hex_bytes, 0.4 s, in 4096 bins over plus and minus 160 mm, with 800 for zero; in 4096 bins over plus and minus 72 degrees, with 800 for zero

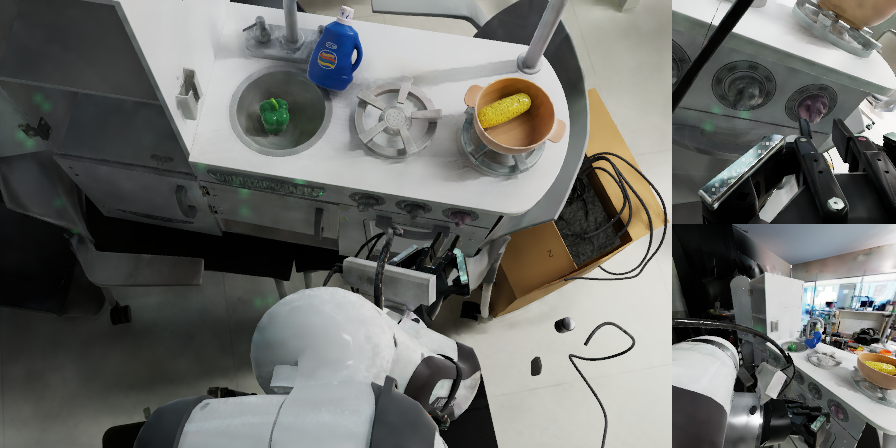R 173 1040 333, 47 32 82, 85 -43 -31, 26. Camera 1268, 0 94 33, 100 0 0

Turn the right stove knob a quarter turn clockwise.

83381D9297F580E803B4B
